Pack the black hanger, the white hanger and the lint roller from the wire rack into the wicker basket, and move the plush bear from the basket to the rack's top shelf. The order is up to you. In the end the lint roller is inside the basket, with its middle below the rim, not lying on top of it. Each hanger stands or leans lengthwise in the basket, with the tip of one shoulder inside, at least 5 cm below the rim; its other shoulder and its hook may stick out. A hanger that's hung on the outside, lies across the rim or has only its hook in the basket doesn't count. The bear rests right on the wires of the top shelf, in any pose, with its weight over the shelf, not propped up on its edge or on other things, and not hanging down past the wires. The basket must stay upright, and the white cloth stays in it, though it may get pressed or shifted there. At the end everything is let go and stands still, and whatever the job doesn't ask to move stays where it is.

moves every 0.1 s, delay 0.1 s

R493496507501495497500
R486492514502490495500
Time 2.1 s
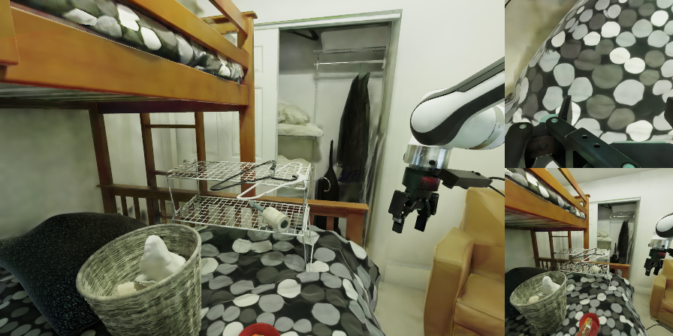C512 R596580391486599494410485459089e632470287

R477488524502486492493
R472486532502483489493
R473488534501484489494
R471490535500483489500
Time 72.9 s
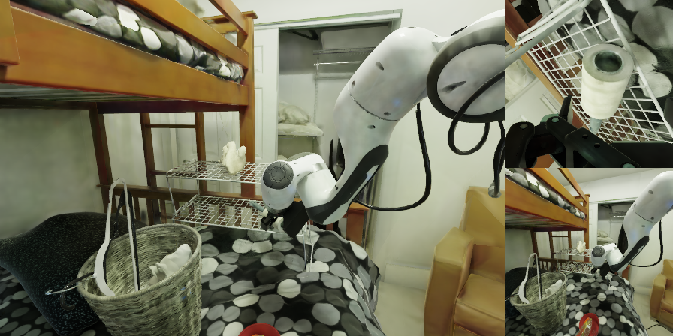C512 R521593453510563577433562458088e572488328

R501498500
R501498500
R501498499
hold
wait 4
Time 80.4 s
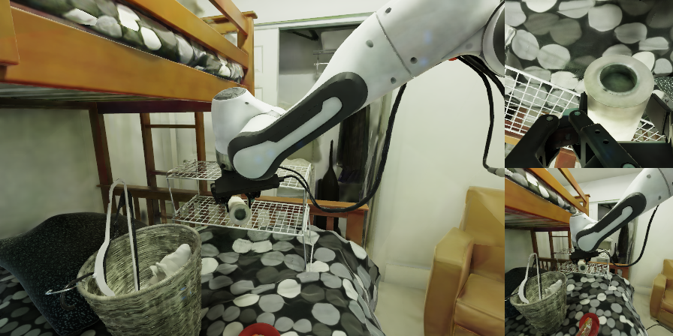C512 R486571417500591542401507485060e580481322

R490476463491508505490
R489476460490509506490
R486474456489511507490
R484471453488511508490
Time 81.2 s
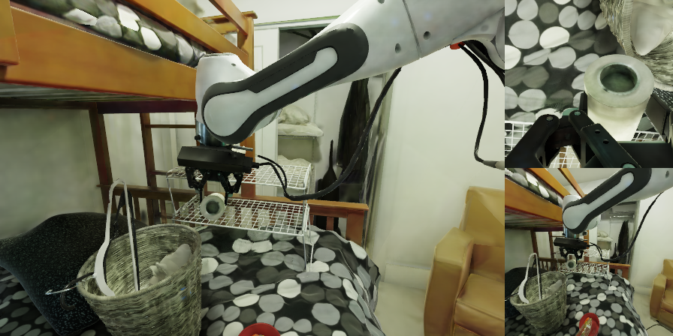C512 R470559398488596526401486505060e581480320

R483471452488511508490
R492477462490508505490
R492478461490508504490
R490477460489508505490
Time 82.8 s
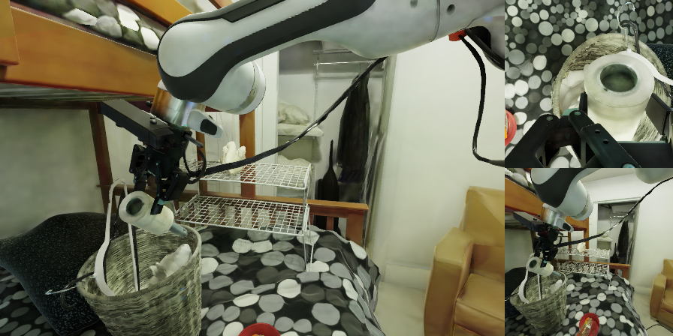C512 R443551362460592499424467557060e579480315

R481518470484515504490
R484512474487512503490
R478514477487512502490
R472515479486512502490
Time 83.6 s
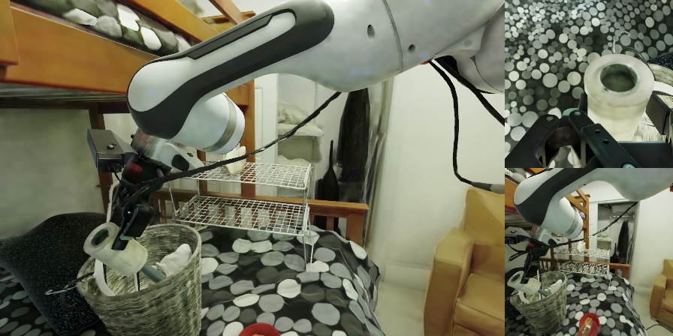C512 R431563355453588489444480580060e570486316

R476517506487512499490
R481519512486513498490
R486516512487512497490
R493518515489511497490
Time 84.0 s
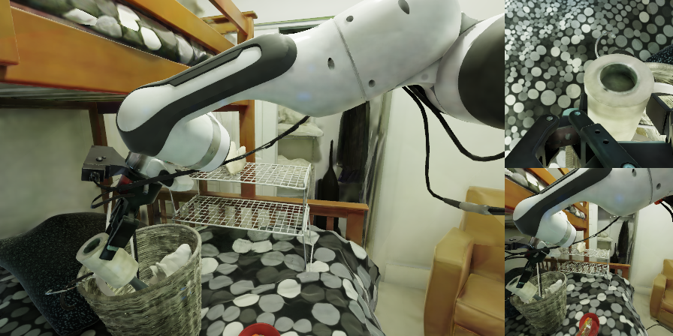C512 R424572361451586486459491591060e562494320

R498520516490510497490
R501522517490510497490
R501516510492508497490
R501519508493507498490
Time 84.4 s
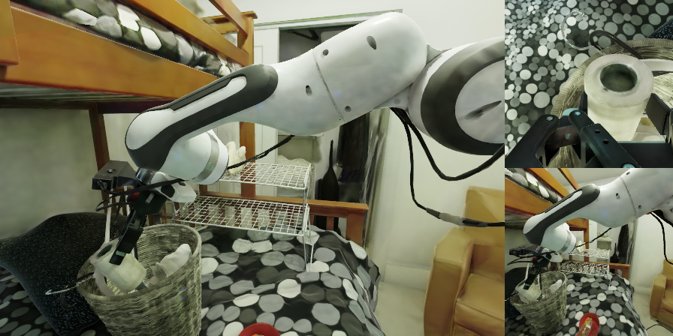C512 R425581371451586486470499595060e559500324

R501523505493507499490
R500527505494507500490
R500522503495505500490
R498521498496504501490
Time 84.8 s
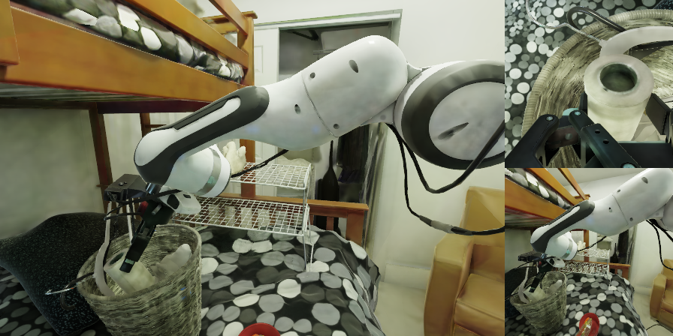C512 R426590376451586485478504597060e556503326

R496518494496502501490
R495514491497502502490
R495512489497501502490
R496511490
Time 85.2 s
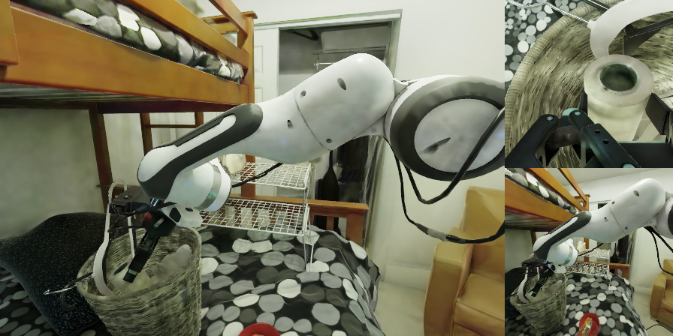C512 R425596377450585485482506598060e555506328

R497511491
R497507491
R496504491499498502490
R496501490499498502490
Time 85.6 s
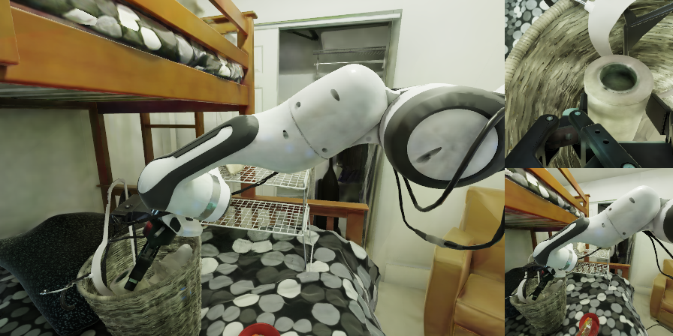C512 R426602377450585486484507598060e554509329

R495500489499498502490
R496498489499498502490
R496497489499497502490
R496496489499497502490
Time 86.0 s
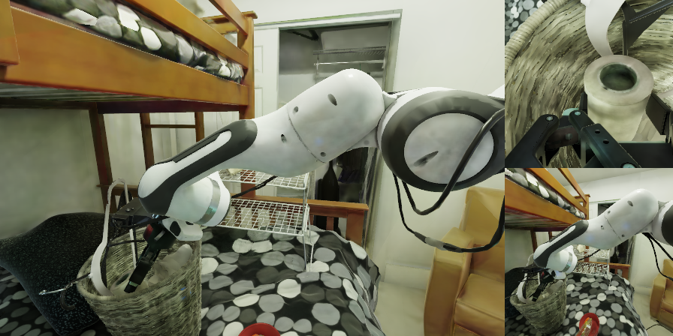C512 R425604378449585486485508599060e553509329

R497495489499497502490
R497495488500497501490
R497495488500497501490
R497495489500497501490
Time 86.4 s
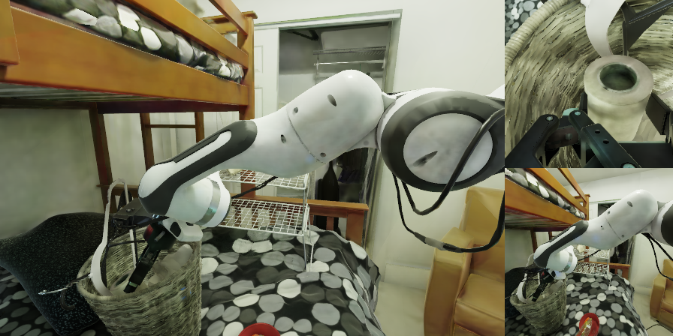C512 R425604377449585485485508599060e553510329

R498495491
R500495495
R501496497
R502496499
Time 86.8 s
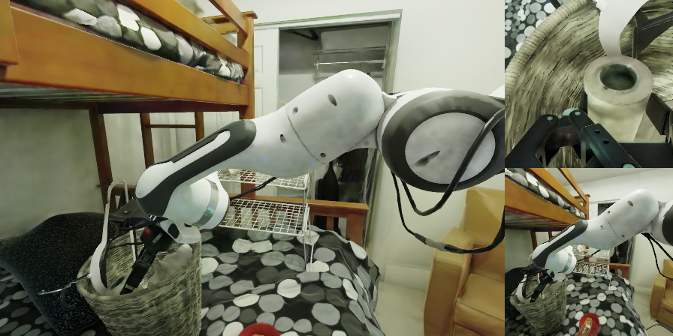C512 R424604375448584484482508598060e553509329

R502496500
R503497500
R503499500
R503500500
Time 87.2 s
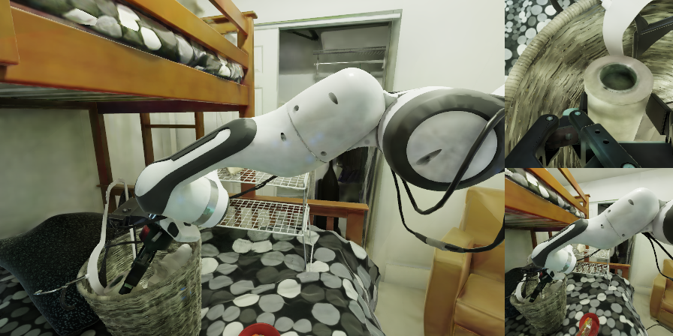C512 R423602375448584484482507598060e553509328

R504501500
R504502500
R503501499
R502501499
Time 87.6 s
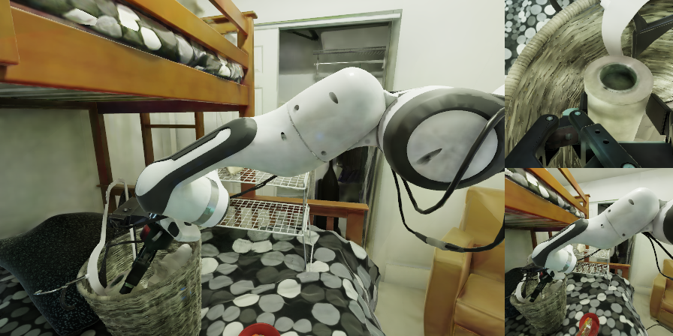C512 R424603375448584484482507598060e554509328

hold
hold
hold
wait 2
R500500500499500500523
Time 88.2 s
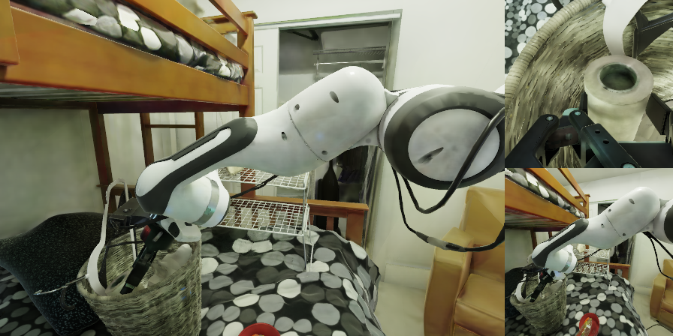C512 R424603375448584484482507598060e554509328

R500500500499500500523
R500500500499500500523
R500500500500500500515
R501501500500500500506
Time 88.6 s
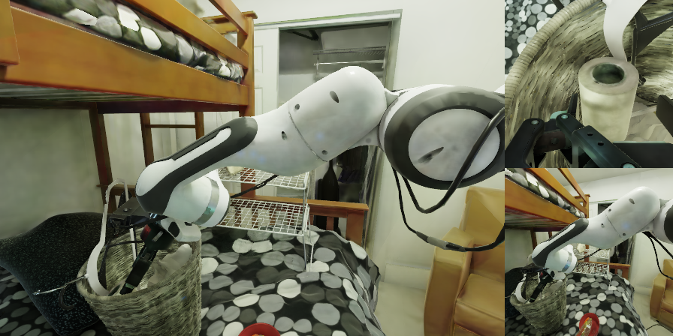C512 R424602375448584484482507598083e554509328

hold
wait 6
R506489502
R513478504
R523459507
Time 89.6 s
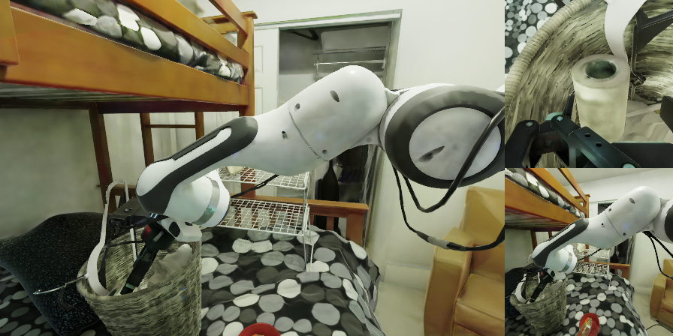C512 R425602375448584484483508598083e555507328

R531443509
R536431508
R539426507
R540426505500498497500
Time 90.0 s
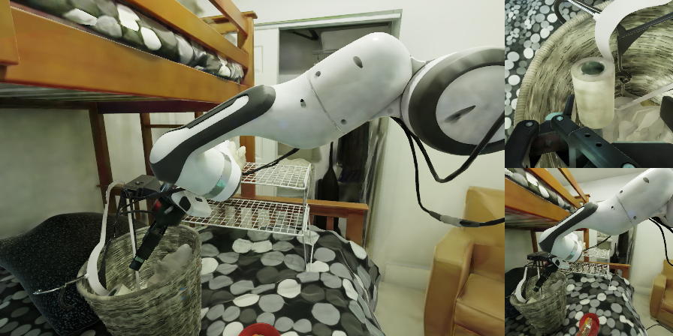C512 R431586378446583485484508598083e561498327

R539429505500499497500
R529454503500500497500
R519478501501500497500
R511498500501500496500
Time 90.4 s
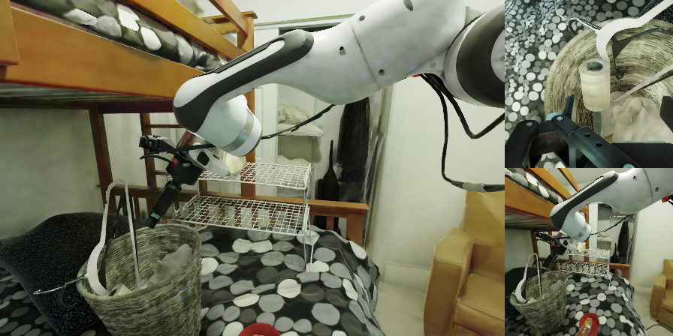C512 R439564380445582483482508598083e571488325

R505509500501500496500
R502510501501500496500
R500507502502501497500
R498504502
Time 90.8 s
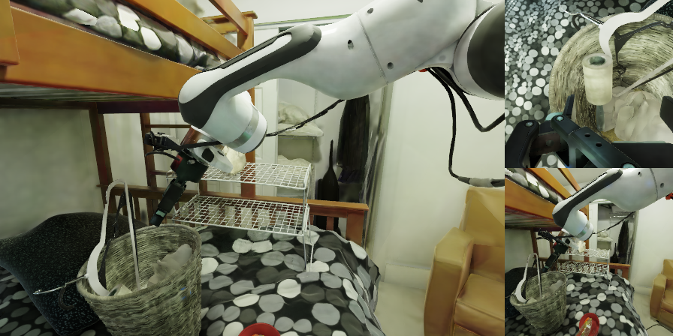C512 R442564380447583483482509598083e573486324

R497502501
R496501501
R496500502
R496500503
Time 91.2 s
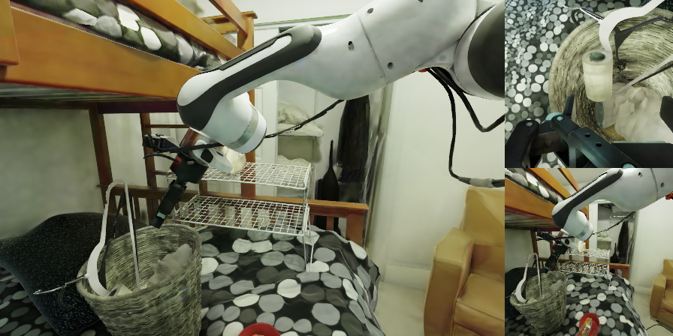C512 R442565379448584484482508598083e573486324

R496499503
R496499503
R496499503
R497499503
R498500502
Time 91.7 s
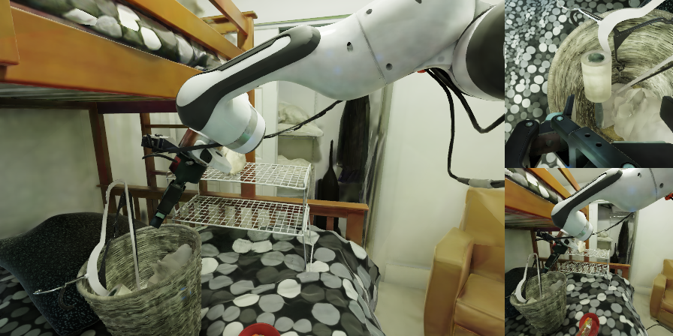C512 R442565380448584484483508598083e572486324

hold
hold
hold
hold
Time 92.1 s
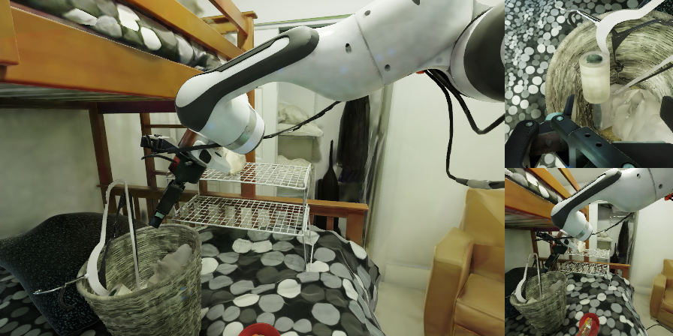C512 R441565380448584485483507598083e572487324

hold
hold
hold
hold
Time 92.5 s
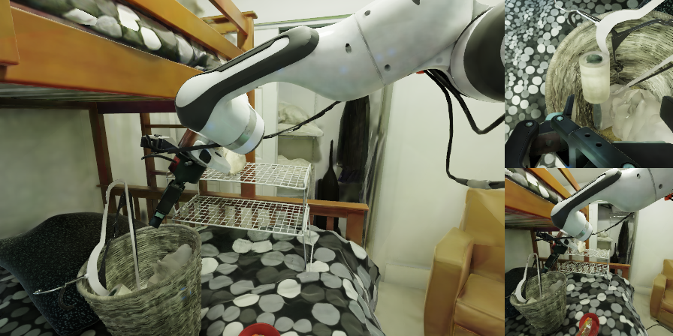C512 R441565380448584485483507598083e572487324

hold
hold
hold
hold
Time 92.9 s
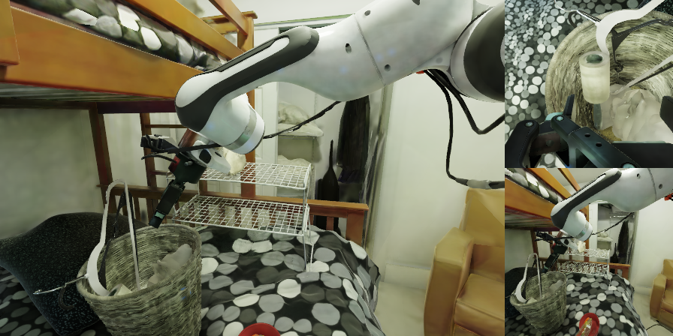C512 R441565380448584485483507598083e572487324

hold
hold
hold
hold
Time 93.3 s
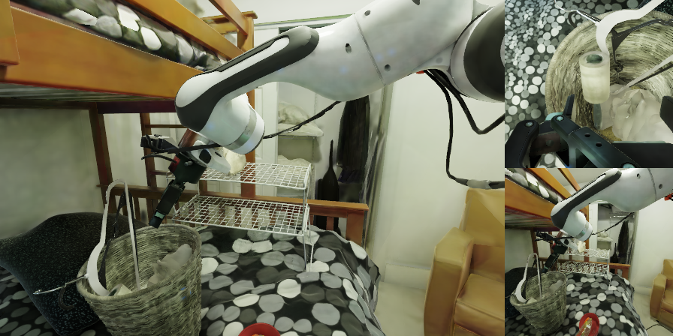C512 R441565380448584485483507598083e572487324

done
